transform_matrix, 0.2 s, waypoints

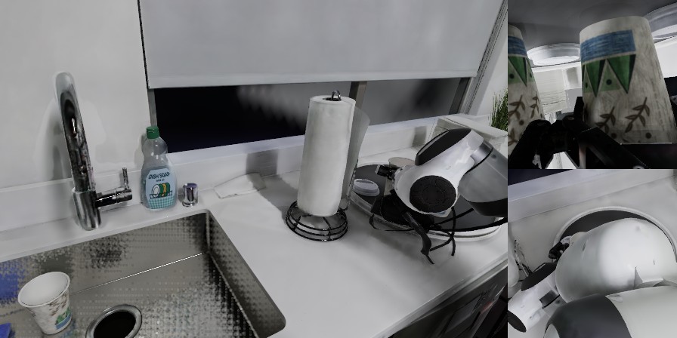R 646 -115 109, 70 -65 -31, 71 68 16, 78. Camera 134 561 449, 83 -35 -42, -37 -93 5
matrix: -0.108 0.710 0.696 0.646 0.335 0.685 -0.647 -0.115 -0.936 0.163 -0.312 0.109; gripper: 0.078

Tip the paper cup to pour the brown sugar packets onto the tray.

matrix: -0.094 0.715 0.692 0.651 0.329 0.679 -0.656 -0.115 -0.940 0.166 -0.299 0.094
